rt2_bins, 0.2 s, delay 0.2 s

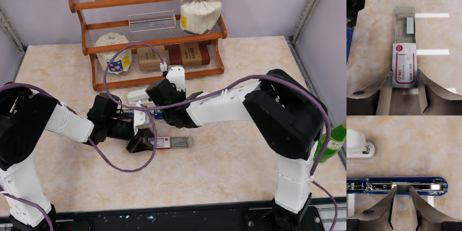R 370 -38 58, 81 -3 -58, -2 -100 3, 19. L 262 33 22, -1 -92 -40, -100 1 1, 38. Camera -128 -8 745, 56 -3 -83, -6 -100 0

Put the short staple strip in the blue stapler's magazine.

0 128 129 128 128 128 128 215 128 128 128 128 128 128 154
